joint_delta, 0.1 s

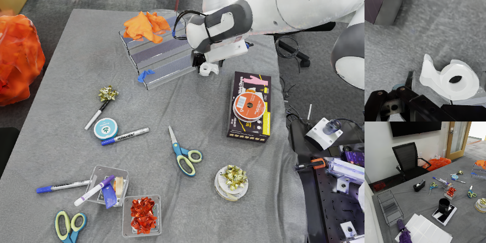R joints -23 53 -25 -92 31 137 4, 476 -476 23, -1 2 -100, 93 38 0, 88. Camera 539 137 742, 3 -46 -89, -100 -7 0

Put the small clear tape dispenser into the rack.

R500507502498505524497501
